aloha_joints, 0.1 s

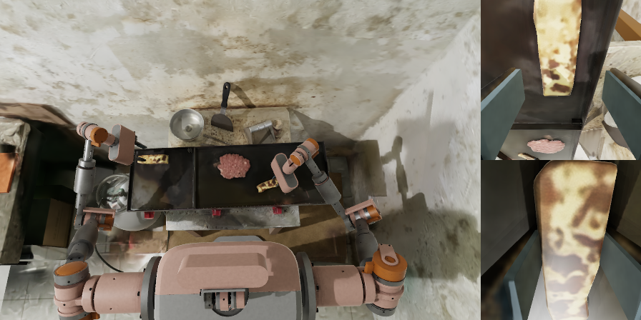R joints 134 -77 -124 -90 43 114 111, 395 -192 83, 0 14 -99, -94 -34 -5, 35. L joints -119 -71 103 -97 -48 110 -117, 517 379 157, 4 -37 -93, 100 0 4, 51. Camera 53 -39 1324, 34 0 -94, -3 -100 -1
[-2.074, -1.238, 1.806, -1.697, -0.844, 1.915, -2.034, 0.66, 2.334, -1.338, -2.161, -1.578, 0.757, 1.989, 1.938, 0.45]

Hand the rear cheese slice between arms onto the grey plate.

[-2.075, -1.246, 1.815, -1.711, -0.841, 1.922, -2.054, 0.59, 2.342, -1.342, -2.154, -1.586, 0.761, 2.007, 1.943, 0.40]
